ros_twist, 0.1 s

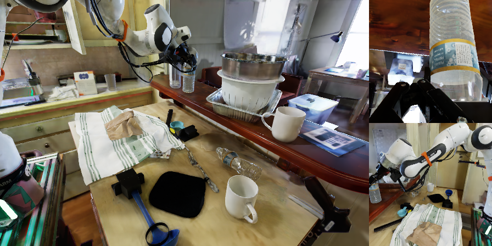R 757 294 295, 64 24 -73, -36 93 0, 62. Camera 291 -580 483, 40 79 -47, 90 -44 3

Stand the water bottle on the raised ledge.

twist: {linear: {x: 0.000, y: 0.000, z: 0.000}, angular: {x: 0.00, y: 0.00, z: 0.00}}
gripper: {position: 0.022}
